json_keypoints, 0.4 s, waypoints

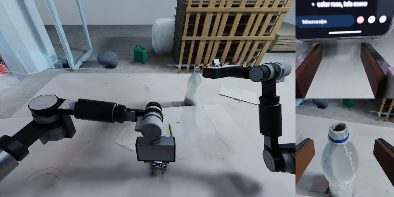R 806 -311 262, 88 22 -42, 24 -97 0, 56. L 390 -41 20, -22 -7 -97, -7 -99 9, 37. Base. Head 0 39. Camera 128 0 621, 77 0 -63, 0 -100 0
{"right": {"points": [700.9, -336.9, 312.3, 797.1, -273.6, 261.5, 815.7, -347.5, 261.6]}, "left": {"points": [417.3, -32.2, 136.1, 388.4, -69.3, 22.1, 392.4, -12.3, 16.9]}, "base": [0.0, 0.0, 0.000], "head": [0.000, 0.681]}

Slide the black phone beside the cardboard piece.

{"right": {"points": [700.9, -336.9, 312.0, 797.2, -273.9, 261.3, 815.6, -346.9, 261.4]}, "left": {"points": [434.4, -35.4, 137.0, 411.8, -72.3, 21.6, 415.4, -16.3, 16.7]}, "head": [0.000, 0.679]}
